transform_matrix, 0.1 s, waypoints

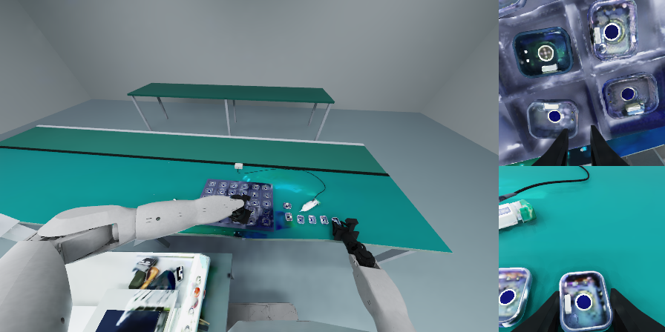R 489 -428 16, 91 -10 -39, -10 -99 0, 40. L 491 99 56, 16 -7 -98, -37 -93 1, 18. Base. Camera 158 59 777, 72 0 -70, 0 -100 0
right matrix: 0.390 -0.105 0.915 0.489 -0.039 -0.994 -0.097 -0.428 0.920 0.002 -0.392 0.016; gripper: 0.040
left matrix: 0.915 -0.370 0.162 0.491 -0.362 -0.929 -0.073 0.099 0.177 0.008 -0.984 0.056; gripper: 0.018
base: 0.000 0.000 0.000

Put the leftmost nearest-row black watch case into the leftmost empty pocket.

right matrix: 0.390 -0.104 0.915 0.488 -0.039 -0.995 -0.097 -0.429 0.920 0.002 -0.392 0.013; gripper: 0.030
left matrix: 0.911 -0.377 0.165 0.492 -0.370 -0.926 -0.072 0.100 0.180 0.005 -0.984 0.055
base: 0.000 0.000 0.001
